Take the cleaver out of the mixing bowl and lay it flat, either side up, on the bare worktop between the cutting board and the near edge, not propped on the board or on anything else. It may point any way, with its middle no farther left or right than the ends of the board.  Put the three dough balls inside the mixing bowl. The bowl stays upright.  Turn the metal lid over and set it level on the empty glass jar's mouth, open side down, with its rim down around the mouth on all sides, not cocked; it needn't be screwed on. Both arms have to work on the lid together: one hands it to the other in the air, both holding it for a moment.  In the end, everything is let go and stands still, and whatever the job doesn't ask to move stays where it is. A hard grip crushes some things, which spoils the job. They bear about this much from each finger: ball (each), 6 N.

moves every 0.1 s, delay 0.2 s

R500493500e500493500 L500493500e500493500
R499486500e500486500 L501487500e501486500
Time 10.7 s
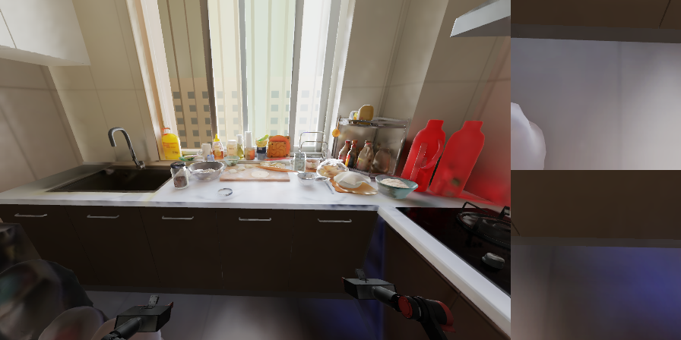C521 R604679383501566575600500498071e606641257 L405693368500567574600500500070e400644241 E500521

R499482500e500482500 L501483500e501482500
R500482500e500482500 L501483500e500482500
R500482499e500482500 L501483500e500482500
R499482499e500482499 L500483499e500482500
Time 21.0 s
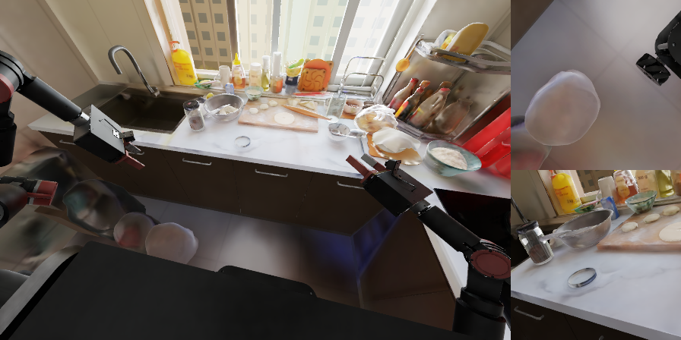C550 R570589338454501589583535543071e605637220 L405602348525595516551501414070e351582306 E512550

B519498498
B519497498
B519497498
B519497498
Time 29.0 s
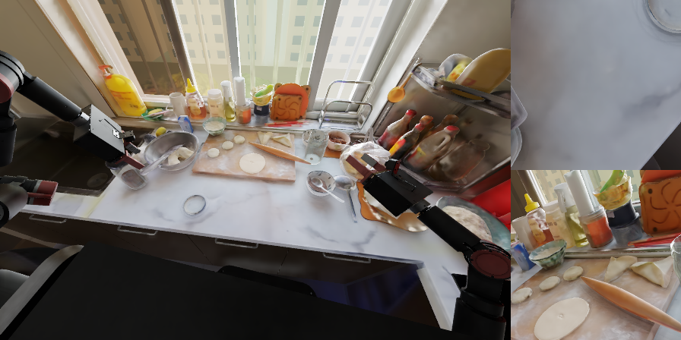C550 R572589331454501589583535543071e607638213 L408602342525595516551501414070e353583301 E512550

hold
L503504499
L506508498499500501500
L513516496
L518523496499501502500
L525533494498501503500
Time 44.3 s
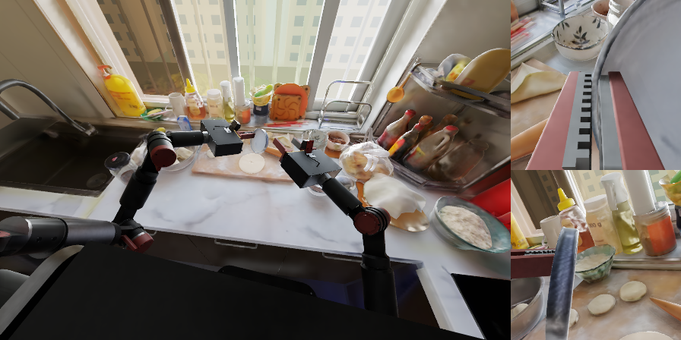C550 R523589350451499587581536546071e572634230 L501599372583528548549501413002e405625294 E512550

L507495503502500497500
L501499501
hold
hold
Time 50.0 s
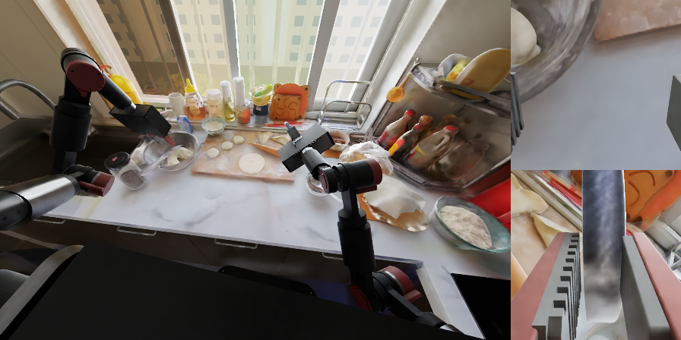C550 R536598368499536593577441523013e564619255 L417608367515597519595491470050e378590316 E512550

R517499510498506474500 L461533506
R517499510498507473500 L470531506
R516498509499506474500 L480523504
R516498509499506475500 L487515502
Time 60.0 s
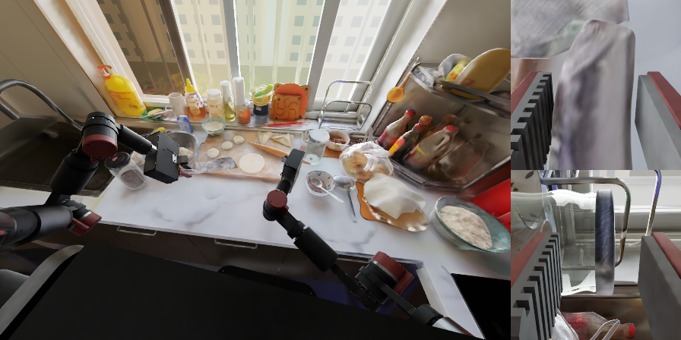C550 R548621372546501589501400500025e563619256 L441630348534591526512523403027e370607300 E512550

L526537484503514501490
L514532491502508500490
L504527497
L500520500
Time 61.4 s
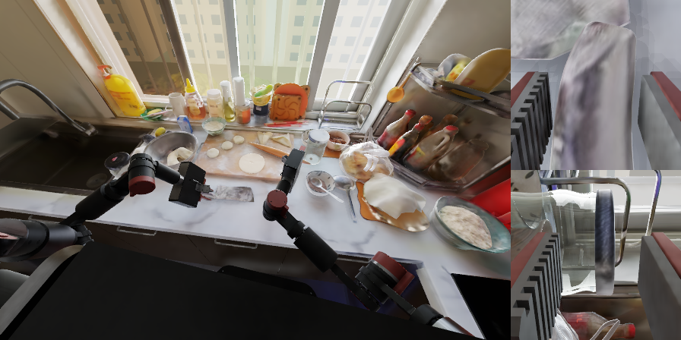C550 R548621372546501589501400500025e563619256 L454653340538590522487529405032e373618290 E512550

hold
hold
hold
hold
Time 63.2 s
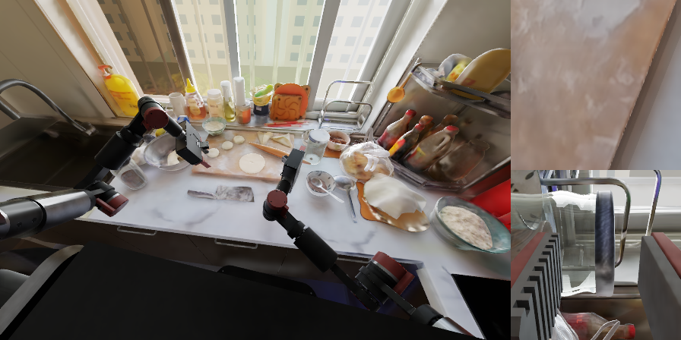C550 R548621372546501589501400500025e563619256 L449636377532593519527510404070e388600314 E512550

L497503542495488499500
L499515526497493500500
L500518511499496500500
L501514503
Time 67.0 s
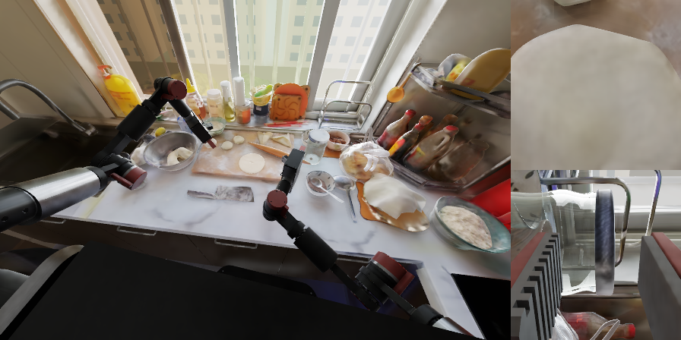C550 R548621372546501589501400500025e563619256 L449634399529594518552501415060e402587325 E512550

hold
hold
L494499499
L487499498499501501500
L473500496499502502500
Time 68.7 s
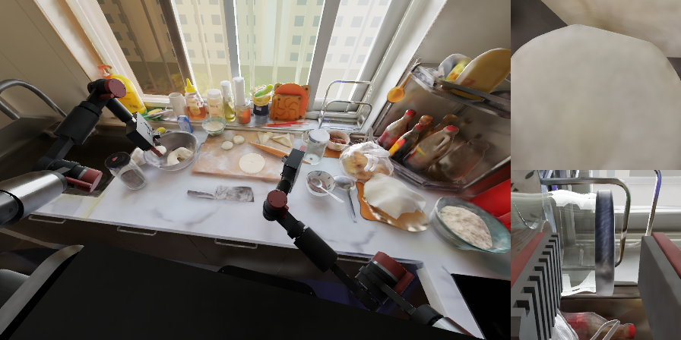C550 R548621372546501589501400500025e563619256 L390641390521597509539500408060e373585316 E512550

L500516499
L500508499500500500511
L500502500500499500511
L500500501500500500505
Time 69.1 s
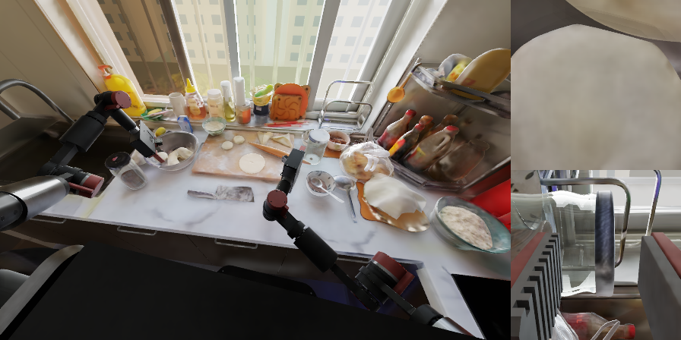C550 R548621372546501589501400500025e563619256 L389649390521597509539500408062e373588314 E512550

L501500500
hold
hold
hold
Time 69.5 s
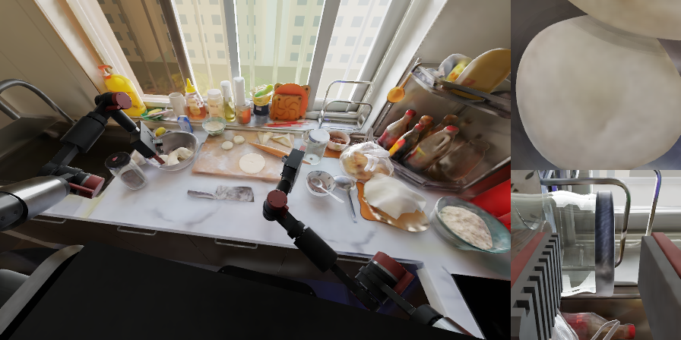C550 R548621372546501589501400500025e563619256 L389650390521597509539500408070e373588315 E512550

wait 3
L500493500
L500487500
L500474501
L500464500
L516461505502494499500
L532463510503489498500
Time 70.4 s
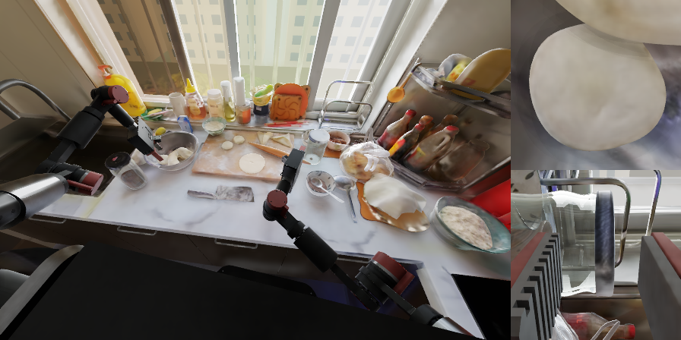C550 R548621372546501589501400500025e563619256 L390642390521597509539500408070e374586316 E512550

L547479514503485497500
L557493517504481497500
L561500517505481496500
L560501517505482496500
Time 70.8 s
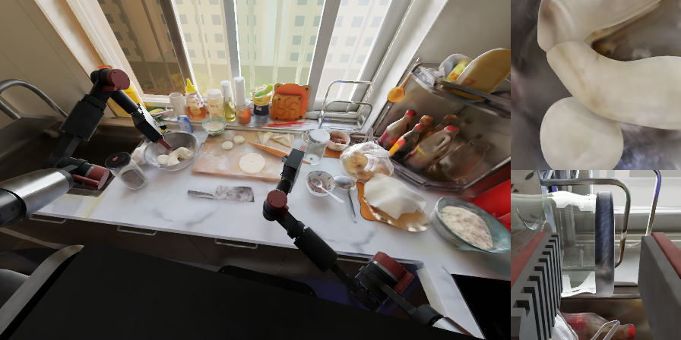C550 R548621372546501589501400500025e563619256 L404630395521596517557502418070e379585319 E512550

L560501516505481496500
L561500517505481496500
L561500517504481496500
L561499517504481497500
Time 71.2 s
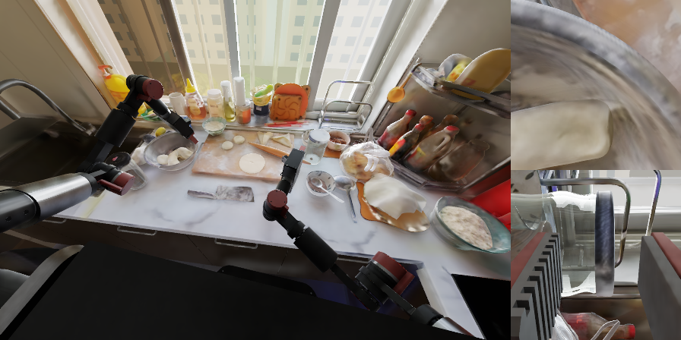C550 R548621372546501589501400500025e563619256 L430630402520593530579503439070e394592321 E512550

L560499517505481497500
L559500516505481496500
L540514510503488497500
L521527505502496499500
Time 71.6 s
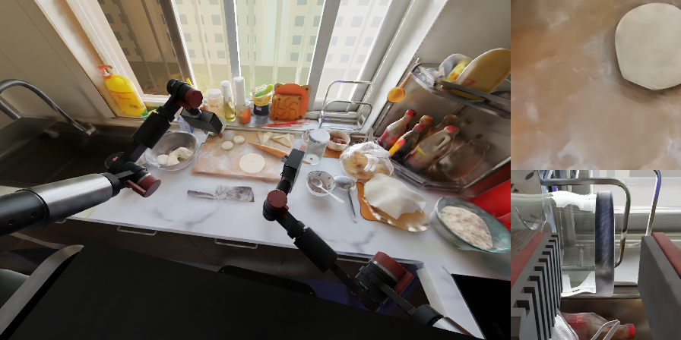C550 R548621372546501589501400500025e563619256 L455631409514590541594501466070e412593322 E512550

L507526502
L502518500
L500509500
L500502500
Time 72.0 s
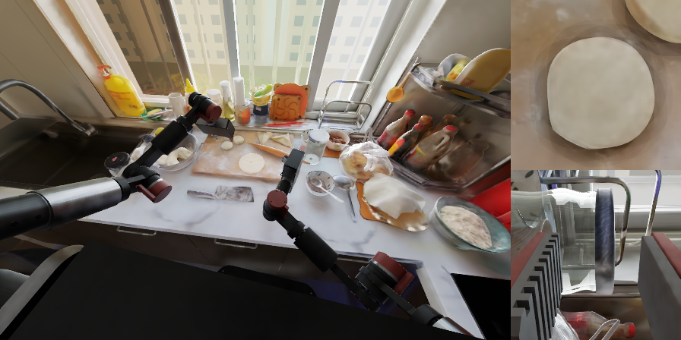C550 R548621372546501589501400500025e563619256 L463640412513589544596500473070e420596321 E512550

hold
hold
L500503501500498500500
L501507502500496500500
L502511503500494500500
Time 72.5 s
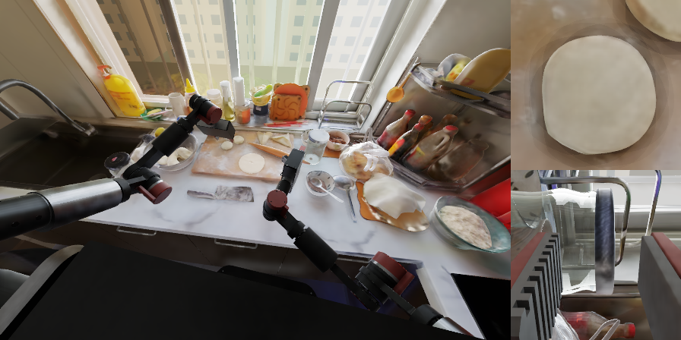C550 R548621372546501589501400500025e563619256 L463641412513589545596500474070e421596320 E512550

L503514504500493500500
L503514503500496501500
L502514501
L500513501
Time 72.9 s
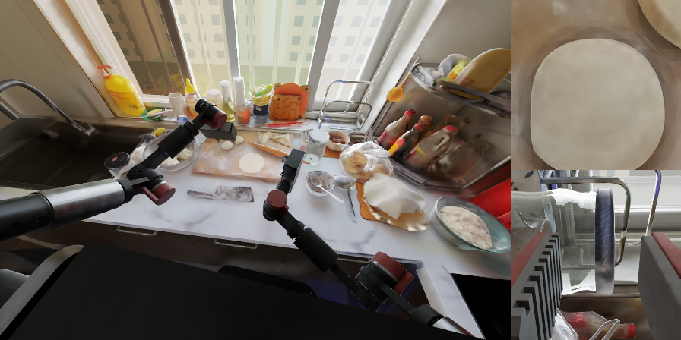C550 R548621372546501589501400500025e563619256 L464646413509589546598500482070e423597320 E512550

L500511500
L500505500500500500495
L500501500500500499495
L500500500500500499495
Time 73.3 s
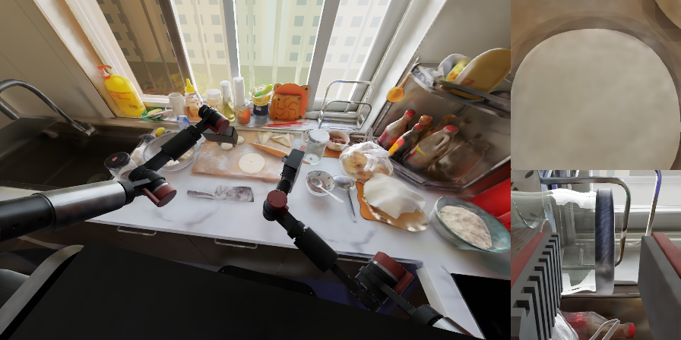C550 R548621372546501589501400500025e563619256 L464651414508589546598500482069e424597319 E512550

L500501500500500500495
L500500500500500500495
L500499500500500500495
L500500500500500500495
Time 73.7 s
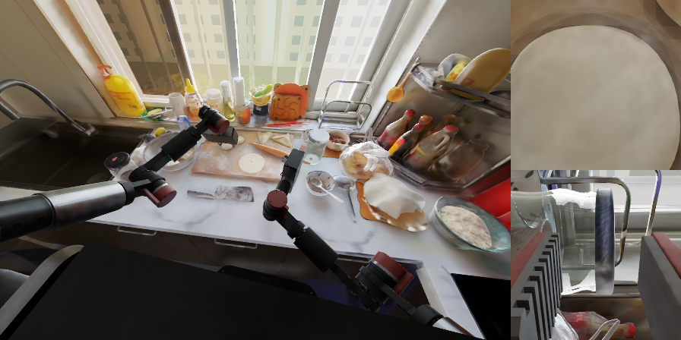C550 R548621372546501589501400500025e563619256 L465651414508589546598500482062e424598319 E512550

L500500500500500500495
L500500500500500500495
L500500500500500500495
hold
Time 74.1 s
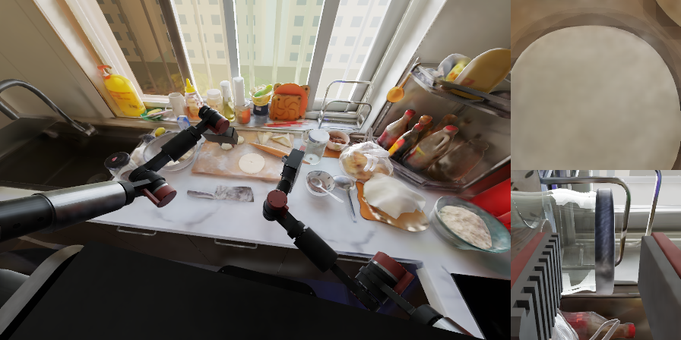C550 R548621372546501589501400500025e563619256 L465651414509589546598500482056e424598319 E512550

hold
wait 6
L500494500
L500489500
L500480500
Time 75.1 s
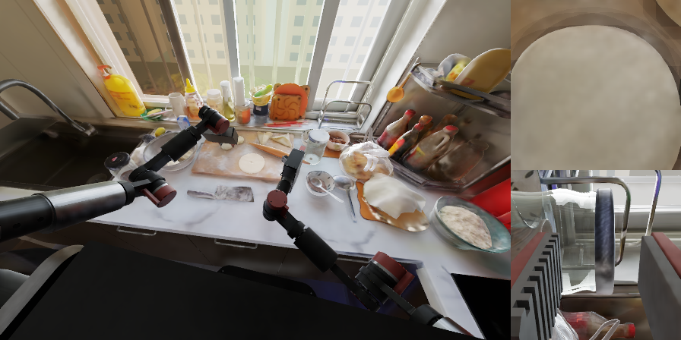C550 R548621372546501589501400500025e563619256 L465651413508589546598500482054e424597319 E512550

L500472500
L501468501
L500468501
L500476500
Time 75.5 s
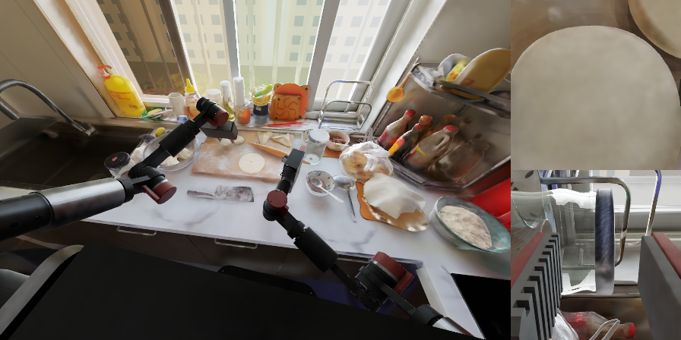C550 R548621372546501589501400500025e563619256 L465642413508589545598500482054e424595320 E512550

L500484500
L500492500
L501497501
hold
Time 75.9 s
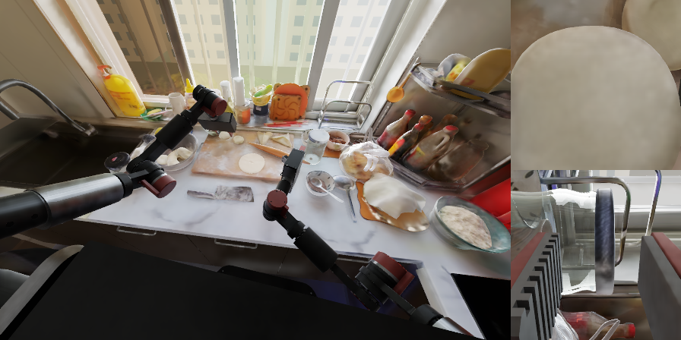C550 R548621372546501589501400500025e563619256 L464633413508589546598500482054e425591322 E512550

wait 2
L493500499
L487500499500499500500
L474500498500496500500
L465500497500495500500
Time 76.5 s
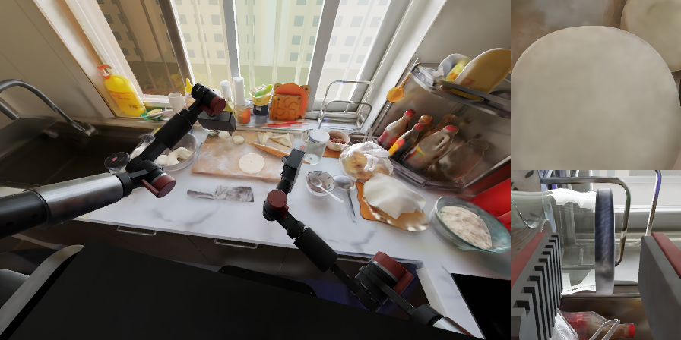C550 R548621372546501589501400500025e563619256 L463633413509588546598499482054e423592322 E512550

L451501496500493501500
L443501496500492500500
L438501495499492500500
L438501494499492500500
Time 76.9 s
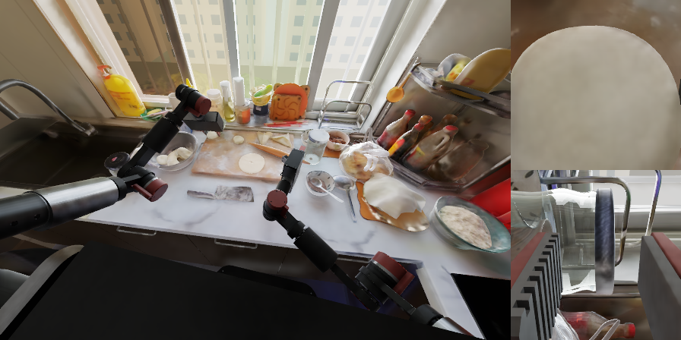C550 R548621372546501589501400500025e563619256 L447632412505588547600500490054e415596320 E512550

L438501495500491500500
L437501495500491501500
L437501495500491501500
L438502495500491500500
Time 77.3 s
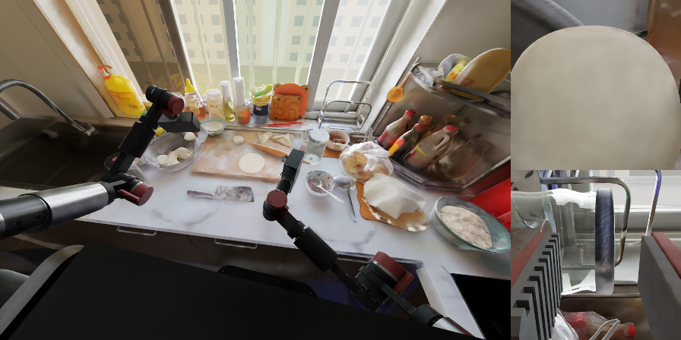C550 R548621372546501589501400500025e563619256 L420633410499589546600500503054e402601317 E512550

L453517496500494500500
L468531497500496500500
L485533498
L496528499
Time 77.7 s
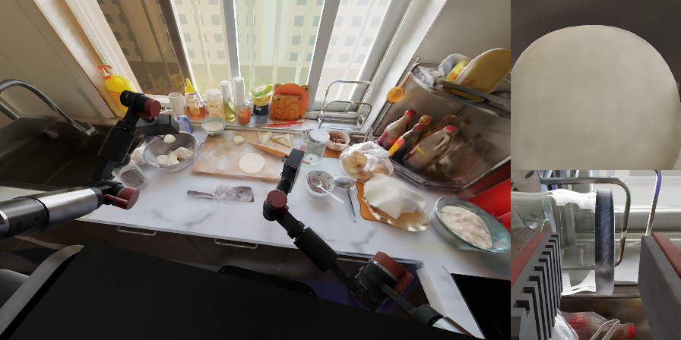C550 R548621372546501589501400500025e563619256 L398637408494588546599500514054e392604313 E512550

L500520499
L500516499
L500508500500500500516
L500502500500500500516
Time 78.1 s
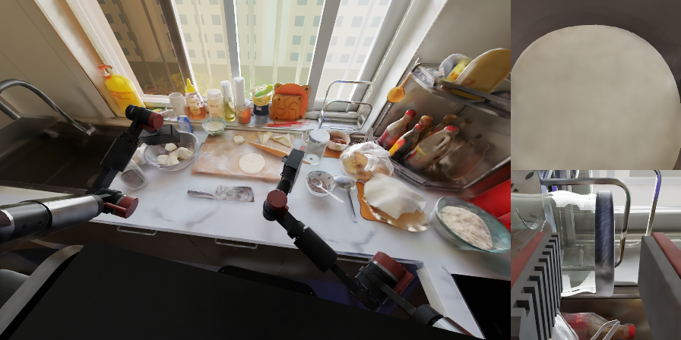C550 R548621372546501589501400500025e563619256 L396648408493589546599500514054e390608310 E512550

L500500500500500500509
hold
hold
hold
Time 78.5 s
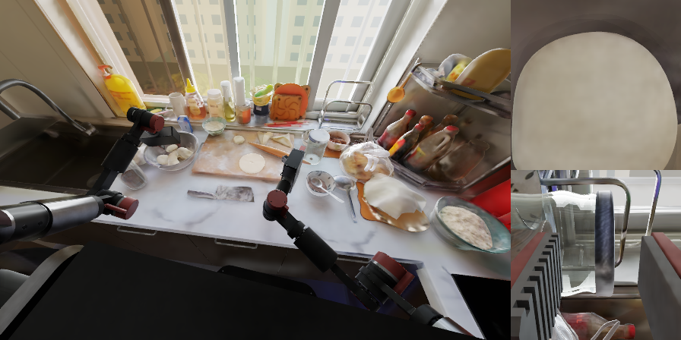C550 R548621372546501589501400500025e563619256 L395649408493588546599500515070e390608309 E512550

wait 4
L500493500
L500486500
L500473501
L500462501
L520461504502504500500
L539465506504507499500
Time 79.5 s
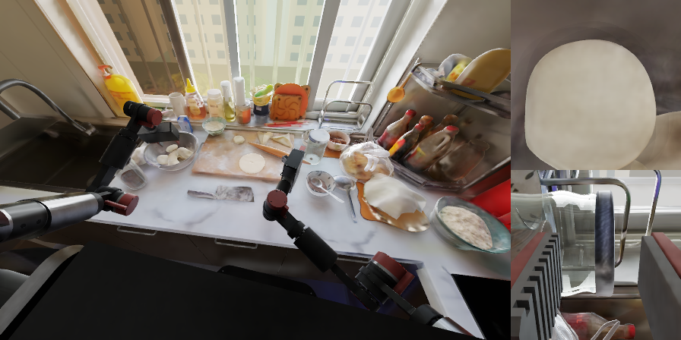C550 R548621372546501589501400500025e563619256 L396642408493589545599500515070e391606311 E512550

L554480508505509499500
L561494509506511499500
L564500509506512499500
L564500509506511499500
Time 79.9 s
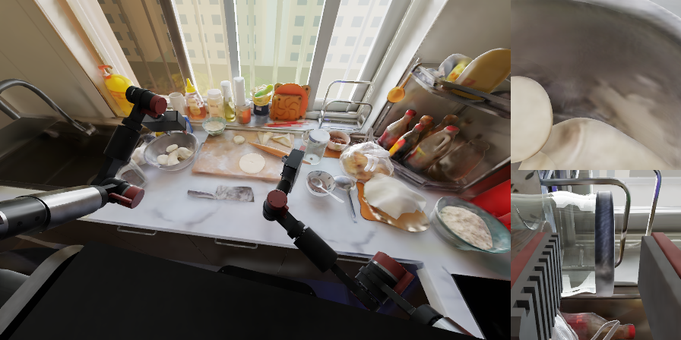C550 R548621372546501589501400500025e563619256 L413630411499586551600499504070e397603315 E512550

L564499509506511500500
L564499509506511500500
L565499509506511499500
L565499509506512499500
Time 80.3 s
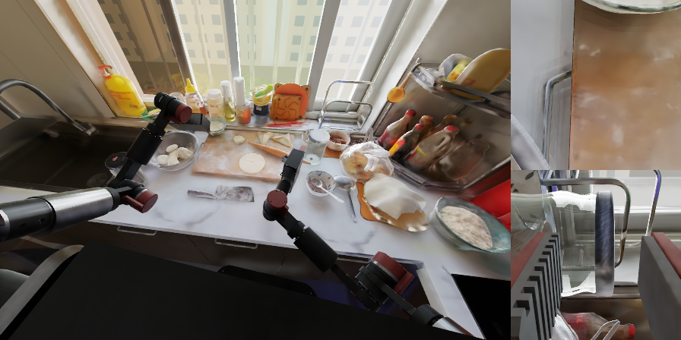C550 R548621372546501589501400500025e563619256 L440630414509581558599498487070e408604316 E512550

L564499509506512499500
L563499509506511499500
L543513506504507500500
L524527503502504500500
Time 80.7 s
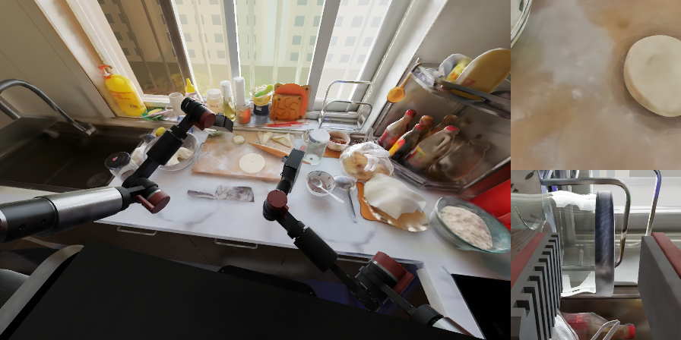C550 R548621372546501589501400500025e563619256 L467630418520576562595499470070e418603316 E512550

L509527500
L502518500
L500509500
L500502500
